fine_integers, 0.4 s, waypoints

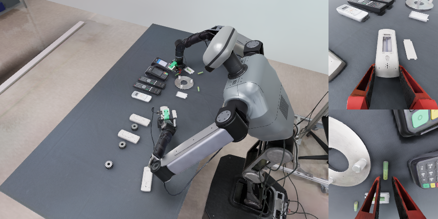R 462 -431 28, 0 0 -100, 90 -44 1, 21. L 370 27 12, 37 -66 -65, -87 -49 0, 48. Camera 25 835 1167, 26 -59 -76, -91 -40 0
46218,-43111,2829,26592,16615,32,2084,36984,2687,1206,21754,-12754,10093,4849

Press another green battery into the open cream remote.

46064,-43043,1494,26609,16626,-11,2078,36979,2685,1209,21755,-12755,10093,502
